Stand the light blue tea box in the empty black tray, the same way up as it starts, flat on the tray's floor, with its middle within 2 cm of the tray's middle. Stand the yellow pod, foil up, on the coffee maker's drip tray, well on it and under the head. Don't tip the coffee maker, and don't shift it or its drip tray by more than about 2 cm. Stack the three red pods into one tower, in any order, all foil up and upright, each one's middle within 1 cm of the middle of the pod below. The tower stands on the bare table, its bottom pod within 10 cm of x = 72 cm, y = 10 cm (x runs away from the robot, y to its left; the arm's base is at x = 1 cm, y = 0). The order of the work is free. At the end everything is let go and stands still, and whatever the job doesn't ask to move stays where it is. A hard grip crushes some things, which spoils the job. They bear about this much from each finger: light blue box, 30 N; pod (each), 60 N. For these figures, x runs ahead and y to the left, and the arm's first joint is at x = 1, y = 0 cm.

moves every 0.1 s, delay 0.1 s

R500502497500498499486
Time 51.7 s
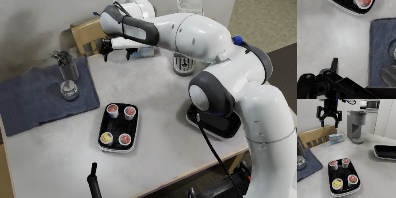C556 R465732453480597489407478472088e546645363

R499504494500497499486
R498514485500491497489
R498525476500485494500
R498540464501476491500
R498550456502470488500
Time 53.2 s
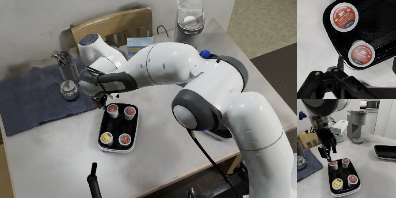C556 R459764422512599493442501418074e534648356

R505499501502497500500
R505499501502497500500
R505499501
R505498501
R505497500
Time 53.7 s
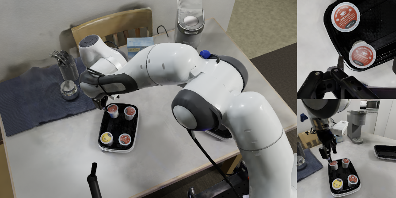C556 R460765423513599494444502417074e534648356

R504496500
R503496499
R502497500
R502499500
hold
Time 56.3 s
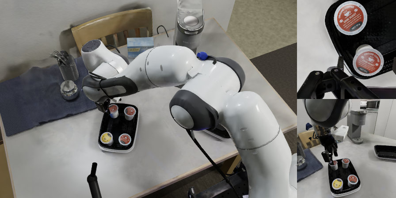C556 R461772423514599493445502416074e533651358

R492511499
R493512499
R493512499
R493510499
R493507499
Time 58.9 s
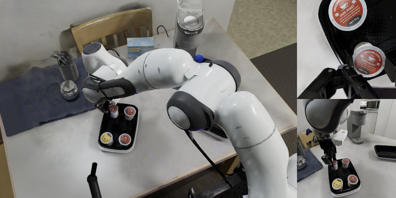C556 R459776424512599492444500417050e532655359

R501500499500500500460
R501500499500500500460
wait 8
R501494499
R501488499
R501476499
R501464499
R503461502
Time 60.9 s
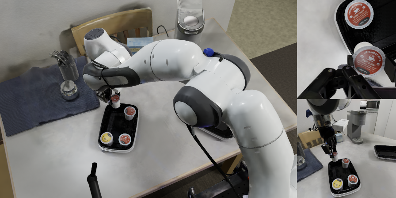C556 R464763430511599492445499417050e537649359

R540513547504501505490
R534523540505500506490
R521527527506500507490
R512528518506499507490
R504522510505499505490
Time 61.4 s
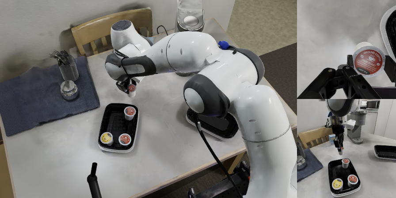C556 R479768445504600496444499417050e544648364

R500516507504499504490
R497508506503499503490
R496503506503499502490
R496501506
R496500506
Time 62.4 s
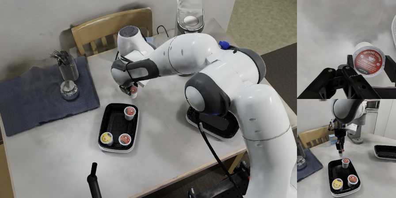C556 R480773447500600500445500417050e545649365

R499501501
hold
hold
hold
hold
hold
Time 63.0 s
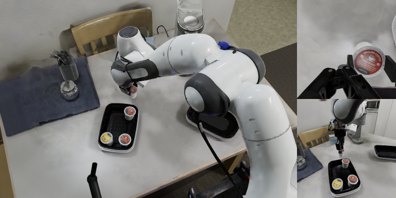C556 R479773447500600500445500417050e544649365

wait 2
R500503501
R500506501
R500509501
R500511501
R500511501
R499508502
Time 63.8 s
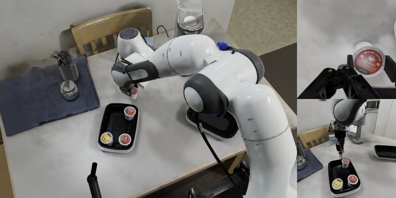C556 R480776447500600500445500417050e544650365

R499504502
R498501502
R498499502
R498499502
R499499502
R499499502
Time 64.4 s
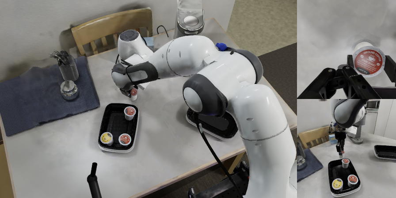C556 R480777447500600500445500417050e544651366

hold
hold
hold
hold
hold
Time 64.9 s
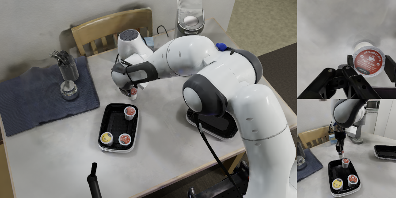C556 R479777447499600501445500417050e544651366

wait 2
R501502499
R501503499
R501503499
R501502500
R500501500500500500525
R500500500500500500525
R500500500500500500525
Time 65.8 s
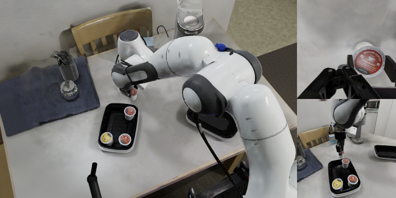C556 R479778447500600500445500417053e543652366

R500500500500500500517
R500500500500500500509
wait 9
R500494500
R500487500
R500479498499498499500
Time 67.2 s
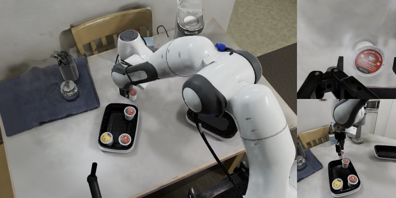C556 R479778447499600500445500417074e543651366

R501472494499496499500
R500467482497487496500
R500465471495478492500
R499472457494469488500
R498480449494463486500
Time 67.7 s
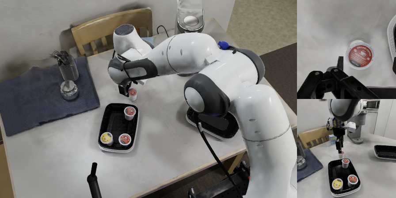C556 R479770443505600497457500410074e544648364

R497490447495463486500
R498495449496465486500
R502497456498471488500
R504495463499476490500
R507494473499483493500
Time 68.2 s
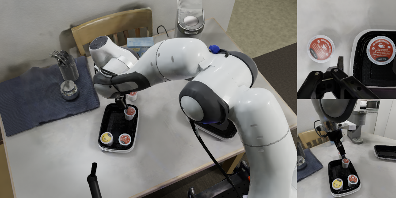C556 R475768427524597498498498400074e539646358

R508493480499488495500
R509493487499493498500
R509493491500495499500
R508493493500497500500
R507494494
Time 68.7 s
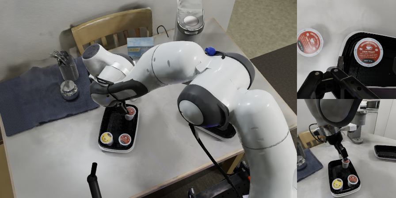C556 R475768422529596500509497400074e538645356

R506494494
R506494494
R505495495
R503496497
R501498499
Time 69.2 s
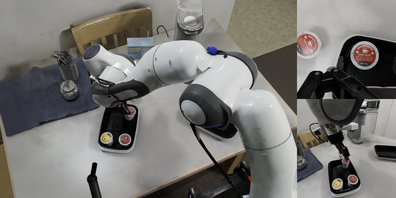C556 R477766421529596500511497401074e538643355

hold
R499502501
R498503501
R498502501
R498502501
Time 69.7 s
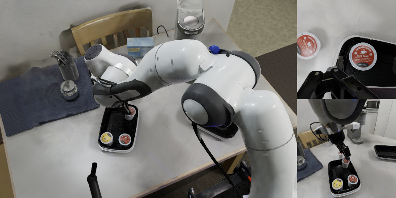C556 R477766420529596501511498401074e539641355

R498501501
R498501501
R499501501
R499501501
R499501501
R499501501
R499501501
R499501501
R499501501
R499501501
R498501501
R498501502
R499501501
R499500501
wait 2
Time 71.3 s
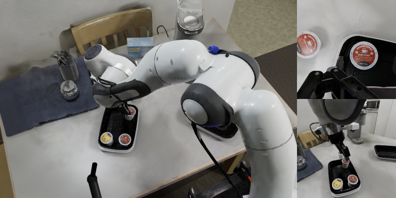C556 R477766421528596501511498401074e539642355

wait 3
R503507499
R504513499499500499500
R505517500
R504518501
R503516502
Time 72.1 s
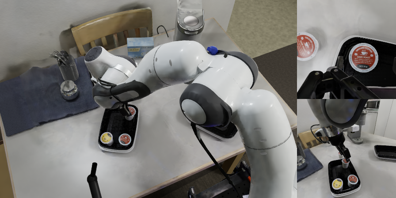C556 R478769420529596500511496401074e539643356

R502513503501500500500
R501510503
R501509503
R501509503
R501508503
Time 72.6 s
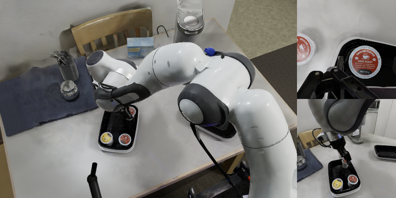C556 R479774420530595499512496401074e538645357

R501505503
R501503503
R501501504
R501500504
R501500504
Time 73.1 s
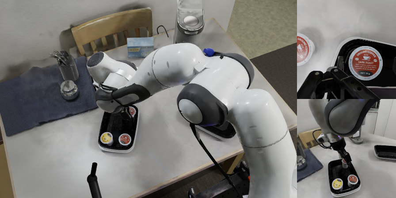C556 R479775420530595499512496401074e538646357

R501500503
R500500501
hold
hold
hold
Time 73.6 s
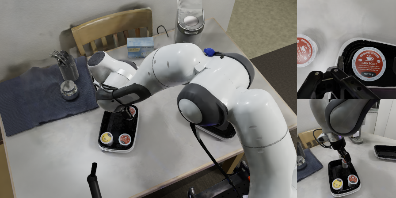C556 R479775421529596500511497401074e538646357

hold
hold
hold
hold
hold
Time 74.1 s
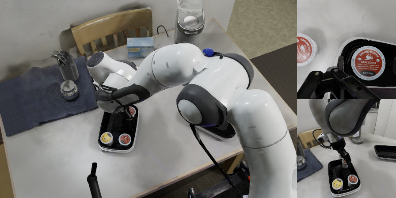C556 R478775421529596501511497401074e537646357

hold
R501500499499500499460
R501500499499500499460
R501500499499500499460
R501500499499500499460
R501500499499500499460
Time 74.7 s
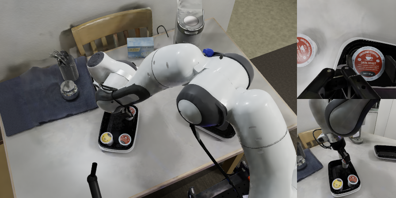C556 R479776421530596501511497401051e537646357

R501500499499500499460
R501500499499500499460
R500500500500500500460
hold
hold
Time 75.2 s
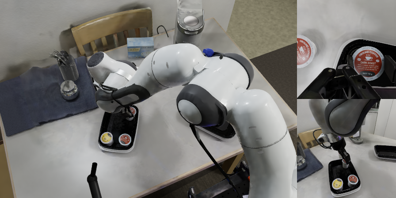C556 R479776421530595500511497401049e537646357

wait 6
R499493500
R499486500
R500473500
R501460499
R505452505500498498490
R507448511501495496490
R514449530505488492490
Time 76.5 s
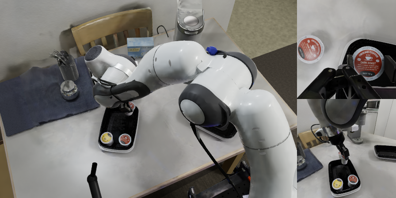C556 R478767423531595502511498401049e538644356

R519452547509481488490
R523463562514476485490
R524472570516473484490
R523483574517472484490
R520491578518471486490
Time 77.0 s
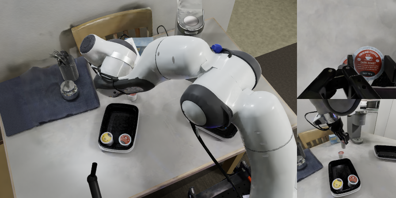C556 R485751444542587526536511407049e539642354

R516499582518472489490
R514503583517473490490
R513504584515475492490
R510504586514477493490
R508503588513479495490
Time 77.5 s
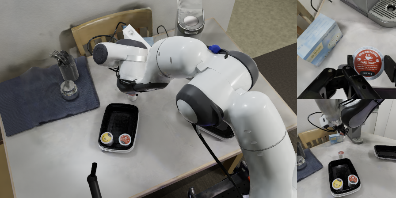C556 R493749475539570560566524429049e538647359

R507502591512480496490
R505503592510482497490
R504502593510483498490
R501503583508486499490
R499503574507488499490
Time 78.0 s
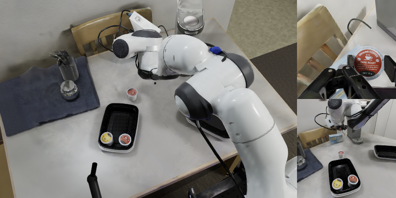C556 R498749506527559576581529449049e540661369

R497503557505490499490
R495503545504492500490
R494504531502495501490
R495504521501497502490
R496504513500498503490
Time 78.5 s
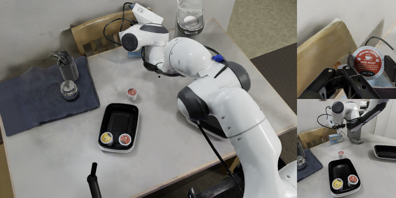C556 R498749524521553582586530459049e544678377

R498503508499499503490
R500503506498499502490
R501502504498499502490
R502503504498499502490
R503503503
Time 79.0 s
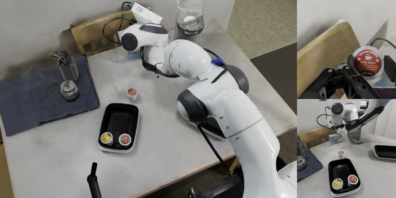C556 R497749526519552583586531460049e544682378

R502503502
hold
hold
R498500498
R498499498
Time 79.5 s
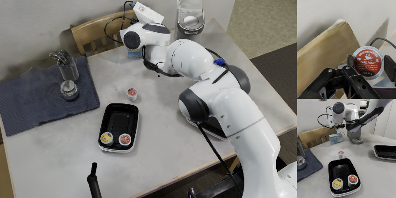C556 R498750527518553583586532461049e546683379

R499499499
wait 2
R500506499
R500513499
R500521499
R500527500
R500523501
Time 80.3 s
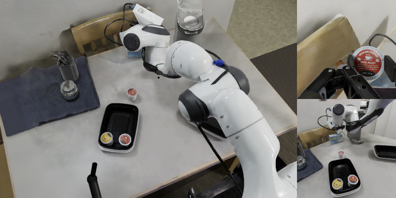C556 R497754526518554582587531461049e545685379

R500518502
R501509503
R501502504
R503499503
R504498502
